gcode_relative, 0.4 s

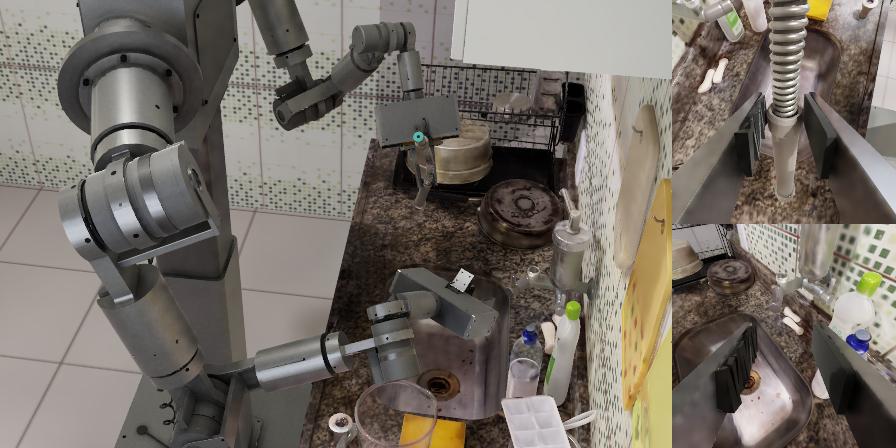R 580 -195 268, 51 70 -50, 81 -59 0, 37. L 466 125 283, 23 -57 -79, -95 -29 -7, 24. Base. Camera 498 -1474 1447, -11 77 -63, 99 14 0

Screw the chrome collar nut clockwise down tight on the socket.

T1 G91 G1 X0.0 Y0.0 Z0.0 A0.0 B0.0 C0.0 S35.6
T2 G91 G1 X35.5 Y-25.1 Z22.9 A-6.7 B-1.8 C1.4 S0.0
